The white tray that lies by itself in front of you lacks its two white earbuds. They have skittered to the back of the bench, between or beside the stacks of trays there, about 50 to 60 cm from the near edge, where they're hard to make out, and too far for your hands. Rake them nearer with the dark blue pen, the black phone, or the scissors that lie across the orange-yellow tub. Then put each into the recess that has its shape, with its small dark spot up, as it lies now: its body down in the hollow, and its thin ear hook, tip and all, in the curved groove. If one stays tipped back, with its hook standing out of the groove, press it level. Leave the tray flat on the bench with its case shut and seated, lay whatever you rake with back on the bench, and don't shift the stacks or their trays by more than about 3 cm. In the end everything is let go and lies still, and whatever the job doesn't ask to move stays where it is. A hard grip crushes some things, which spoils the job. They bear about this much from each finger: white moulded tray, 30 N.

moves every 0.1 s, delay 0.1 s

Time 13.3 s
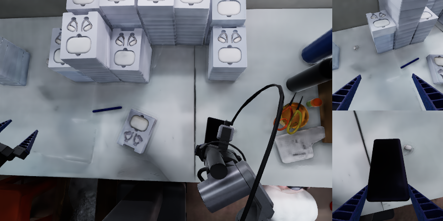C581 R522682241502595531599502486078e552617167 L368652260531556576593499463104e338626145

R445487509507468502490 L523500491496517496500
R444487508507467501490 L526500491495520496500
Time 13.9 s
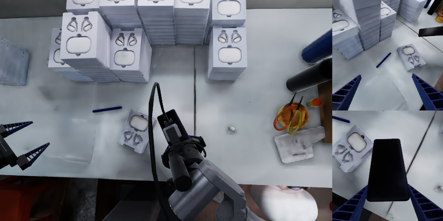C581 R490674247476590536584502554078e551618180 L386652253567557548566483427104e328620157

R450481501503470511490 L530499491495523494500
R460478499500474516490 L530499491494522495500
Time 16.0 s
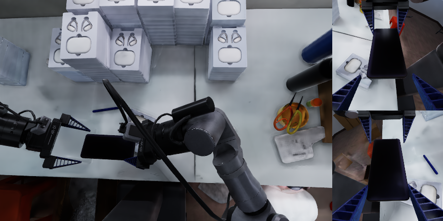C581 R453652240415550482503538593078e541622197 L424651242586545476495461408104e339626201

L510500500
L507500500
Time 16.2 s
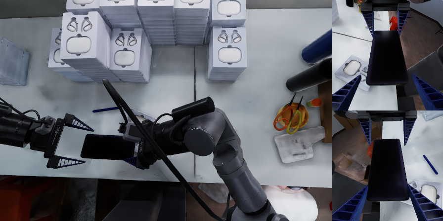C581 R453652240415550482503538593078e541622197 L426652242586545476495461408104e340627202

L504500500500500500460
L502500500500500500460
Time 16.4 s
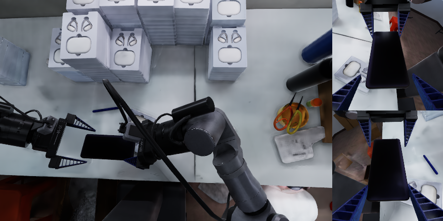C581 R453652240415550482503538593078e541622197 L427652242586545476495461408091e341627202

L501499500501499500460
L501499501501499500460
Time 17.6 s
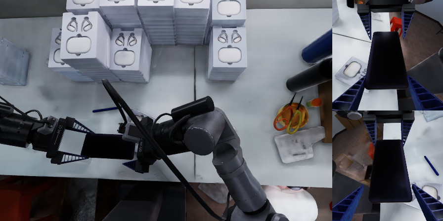C581 R453652240415549481502538592103e541622197 L427651242586546477496462408078e341627202

R507500502 L493501499
R512498501 L486501500
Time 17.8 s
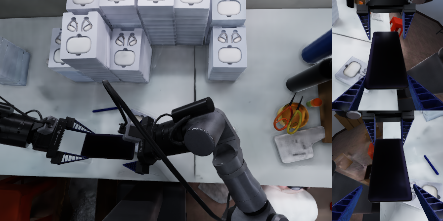C581 R454652240415550482503537593103e541622197 L427651242586546477495462408078e340627202

R524500501499504498460 L471503503499497502490
R534502502498507496460 L461503505499495504490
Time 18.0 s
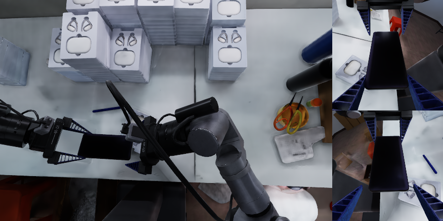C581 R458652240415551484505538592091e543621195 L422651243586546478497462408078e338625200

R541509504496517490460 L453508511498487509490
R543517506494526485471 L450511516496481513490
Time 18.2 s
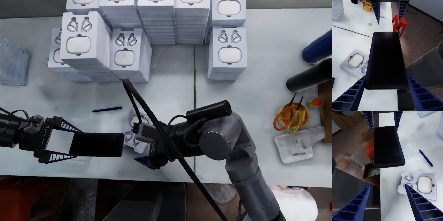C581 R466653241417556491518540590059e548618189 L412653245585551484506460408078e334623197

R544523506494531482483 L449515519496476516490
R544525506494533480494 L450516521496473518490
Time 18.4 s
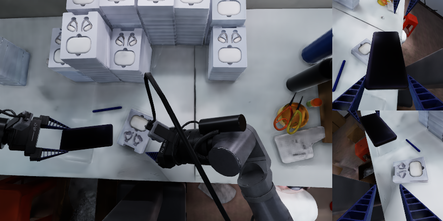C581 R476658243425566506543541580043e552614182 L402656250580560497527459413078e329619192

R543525505493533480500 L450516520495473519490
R543525506493534480500 L451515520495473519490
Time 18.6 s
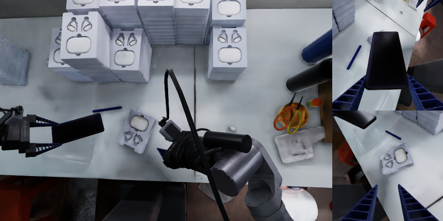C581 R485664244439577519568537564043e556610176 L392659254570571510550462422078e325615188

R543525506493534479500 L450515520495473519490
R542525504493533480500 L451515519495474519490
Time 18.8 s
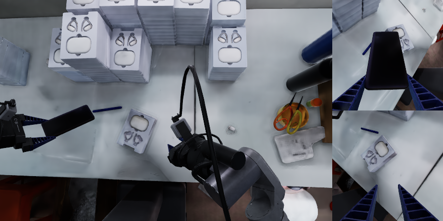C581 R495669246459586529587528541043e557607174 L381662259556580520569467436078e323611186

R541525504493533481500 L450515521496474519490
R541525505492533481500 L451514521496474519490
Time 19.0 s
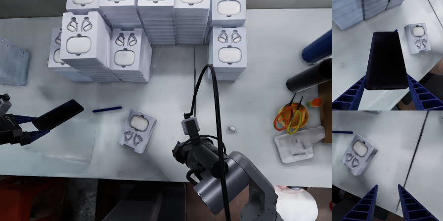C581 R505674247480593532597516515043e557608177 L370666263540588527585476453078e321608187

R537524505492534488500 L456518525499474516490
R535523506493536493500 L459524529503475514490
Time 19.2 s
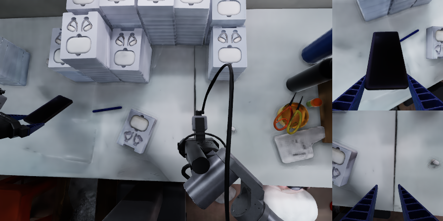C581 R512679248496596529599507490043e554611180 L361669269522592532595487471078e322608189

R533523504493538501500 L468535535510476509490
R530521504494539506500 L475542540516478506490
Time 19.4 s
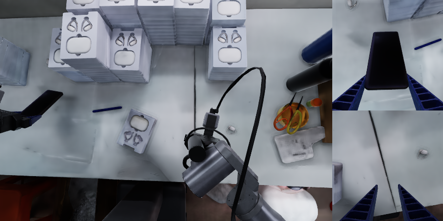C581 R519684248504597524593506463043e553614181 L353675277509590542599496488078e324612189

R532521504495541508500 L481547537517480504490
R530521504495541509500 L482546535517481503490
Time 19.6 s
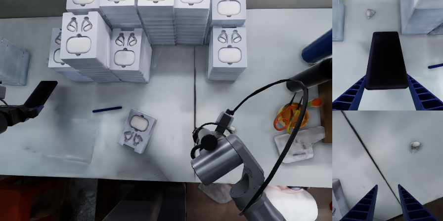C581 R525688249505598519577509437043e551617181 L349684286499584555600500503078e329620188

R530521504496541509500 L488534525513487502490
R530520505496540509500 L491524515508491501490
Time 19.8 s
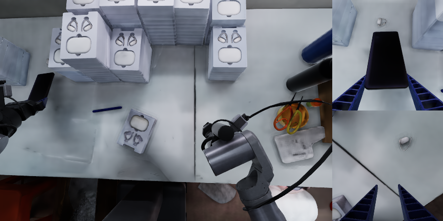C581 R531692250503599515554511417043e549620180 L347692292492578563599500513078e334627188

R530521504495540509500 L494511508504496501490
R531520505495541509500 L498504501
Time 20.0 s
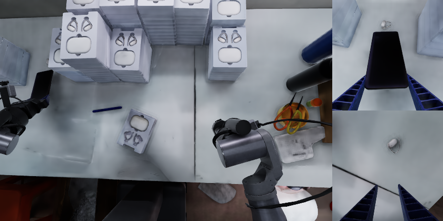C581 R537697250500599511527511404043e547622180 L346695293489575565599499517078e336629187

R530520505496541509500
R530520505496541509500
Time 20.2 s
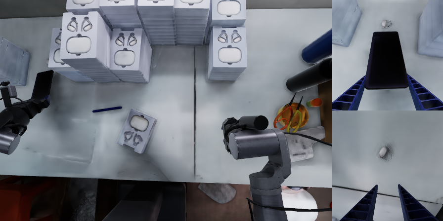C581 R543701251497600509497509400043e546624182 L346695293489575565599499517078e336630187

R528519504496539509500
R526518504496537508500
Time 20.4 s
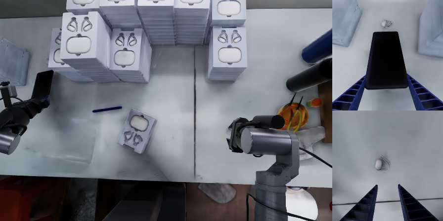C581 R548705252493599508469505405043e544625184 L346695293489575565599499517078e336630187

R519513503497526506500
R513509502499517504500
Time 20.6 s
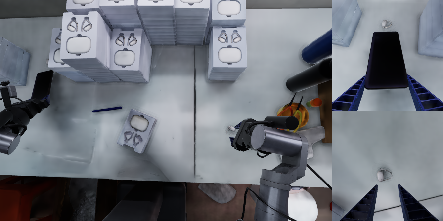C581 R552708252490599507450501413043e543625186 L346694293489575565599500517078e336630187

R506504502500509502500
R502501500
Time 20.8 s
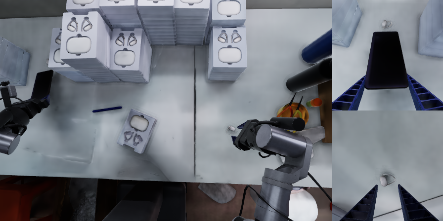C581 R554709253488599508444500417043e543626186 L346694293489575565599500517078e336630187

hold
hold
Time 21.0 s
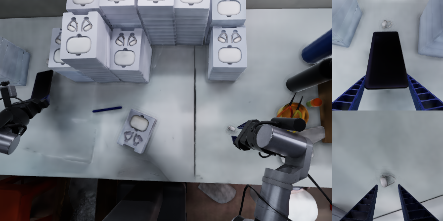C581 R554709253488599508444500417043e543626186 L346694293489575565599500517078e336630187

hold
R500502502500498500484 L499500508499500500490
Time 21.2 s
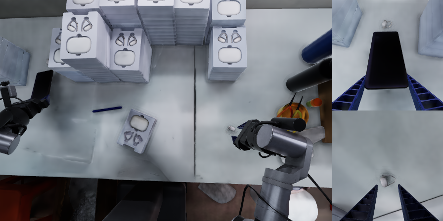C581 R554709253488599508444500417043e543626187 L346694293489575565599500517078e336630188

R498504504500495500484 L497499515498500499490
R495508508500491500490 L494497529496500498490
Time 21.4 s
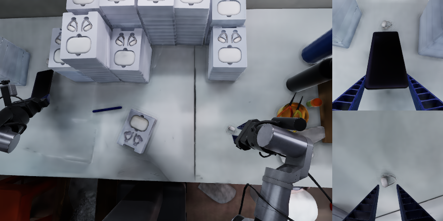C581 R554709254488599508446500416028e542625188 L346694296490576564599500516078e337629191

R494510510500489500500 L491497539495500499490
R495511508500492500500 L489495548494499499490
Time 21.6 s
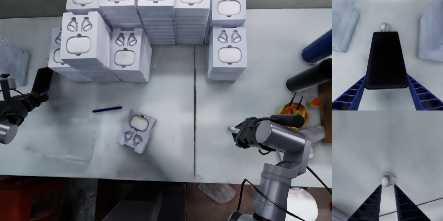C581 R552711256487599507454500411027e541625192 L344693304490579561599500515078e339627200

R497511505499495499500 L491499547493499498490
R498511502 L493503537494499498490
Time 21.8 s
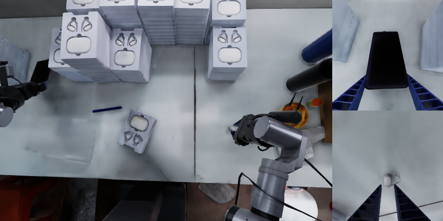C581 R552713257487599506457500410027e540625195 L342693314491582557599500515078e344623211

R498509501 L495509525494499498490
R500507499 L498511506493499498490
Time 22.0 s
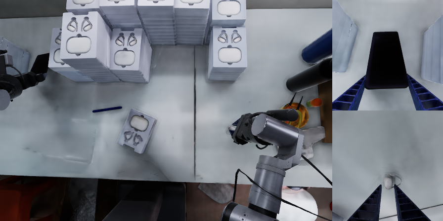C581 R551715257488599506457500410027e539625196 L341695319492584554599500514078e350619219

R500505499 L501506494492498498490
R500503500500500500483 L504500482491499498490
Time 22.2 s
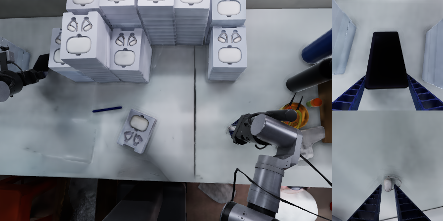C581 R551716257488599506457500410027e539625196 L341696318492587549599500516078e353617223

R500502500500500500483 L507494478491500497490
R500501500500500500489 L506491471491500498490
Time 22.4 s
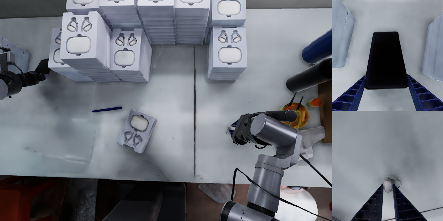C581 R551716257487599505457500410015e539625196 L342695314494590543599499516078e351616222

R500501500500500500495 L507491465490500498490
R500501500500500500495 L509492460491500498490
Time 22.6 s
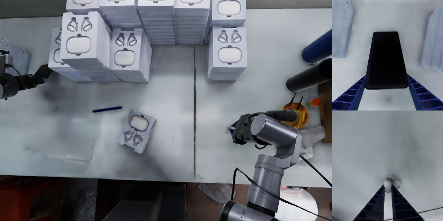C581 R551716257487599505457499410015e539625197 L343693306495593536599500516078e347617219

R500501500500500500495 L509493458493500498490
R500500500500500500504 L510497455495501498490
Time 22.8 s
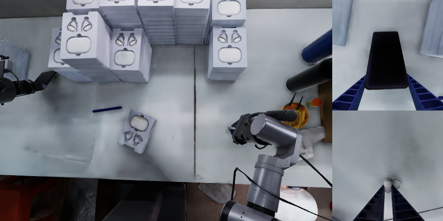C581 R551716257487599505457499410015e539625197 L345691298496595531599499516078e343618214

L510499453
L510500452
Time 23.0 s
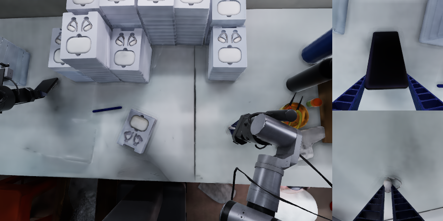C581 R551716257487599505457499410015e539625197 L346690289496595530599499516078e338620207

L510501451
L511501452
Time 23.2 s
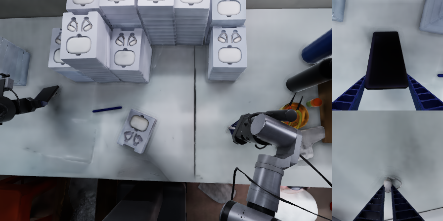C581 R551716257487599506457500410015e539625197 L348690279497595530599499516078e334622199

L510501451
L509501453
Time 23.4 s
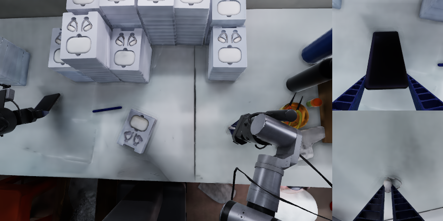C581 R551716257487599506457500410015e539625197 L350691269497596529599498516078e331622191

L508501455
L507500462
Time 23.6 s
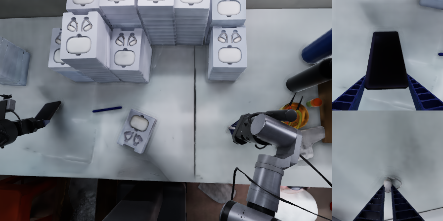C581 R551716257487599506457500410015e539625197 L352691260497595530599498516078e329622183

L506499468
L502495479502499501490
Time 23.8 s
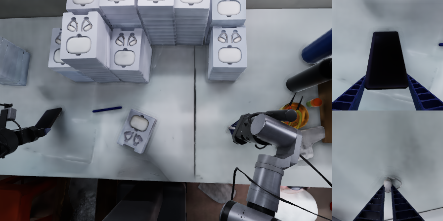C581 R551716257487599506457500410015e539625197 L353690254497595530599498515078e328622178

L498492486504499501490
L485499496511497503490
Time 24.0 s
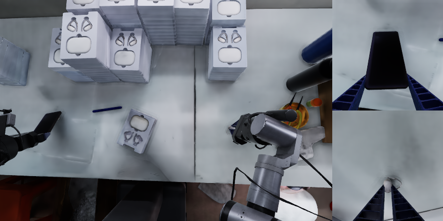C581 R551716257487599506457500410015e539625197 L353689251496595532599499516078e327621173

L473508501517495505490
L462526501522493506490
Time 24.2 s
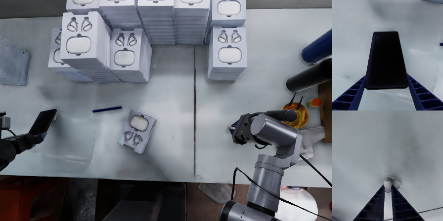C581 R551716257487599506457500410015e539625197 L347689253491589545598501519078e328622164

L454537503527492507490
L450545499526491507490
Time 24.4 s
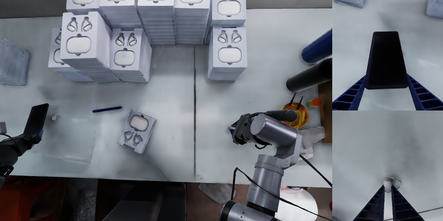C581 R551716257487599506457500410015e539625197 L338695257484576563597501523078e334626153

L450545498525492507490
L462539498519493505490
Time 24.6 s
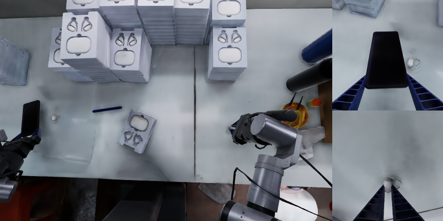C581 R551716257487599506457500410015e539625197 L328703259478561576596501527078e344632146

L473536495513494503490
L487524500510497502490
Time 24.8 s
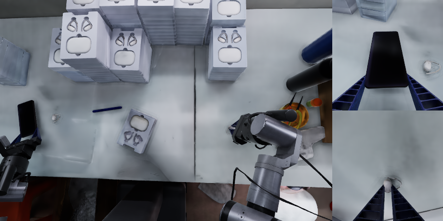C581 R551716257487599506457500410015e539625197 L323710258474552581595500531078e353637145

L494520498505498501490
L498513498503499501490
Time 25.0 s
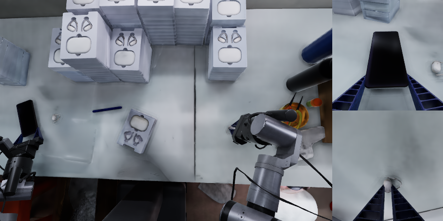C581 R551716257487599506457500410015e539625197 L322714257472549583595500532078e358641147

L499508500
L499504499
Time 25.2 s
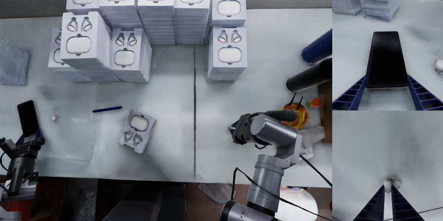C581 R551716257487599506457500410015e539625197 L322715257472547583595500532078e360642148

hold
hold
